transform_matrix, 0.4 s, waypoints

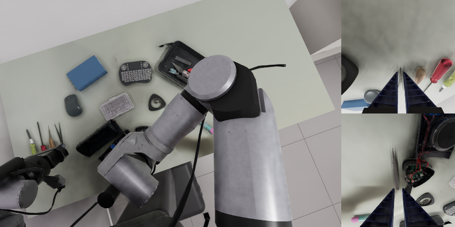R 209 -119 56, 14 -10 -98, 87 49 7, 18. L 304 245 13, 31 0 -95, 0 100 0, 13. Camera 214 -191 702, 11 -4 -99, -33 -94 0
right matrix: -0.473 0.870 0.138 0.209 0.867 0.487 -0.104 -0.119 -0.158 0.070 -0.985 0.056; gripper: 0.018
left matrix: -0.950 0.003 0.311 0.304 0.002 1.000 -0.003 0.245 -0.311 -0.002 -0.950 0.013; gripper: 0.013

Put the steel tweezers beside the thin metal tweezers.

right matrix: -0.522 0.840 0.147 0.206 0.838 0.537 -0.096 -0.121 -0.159 0.073 -0.984 0.017; gripper: 0.017
left matrix: -0.907 0.000 0.420 0.322 -0.002 1.000 -0.004 0.247 -0.420 -0.004 -0.907 0.068; gripper: 0.014
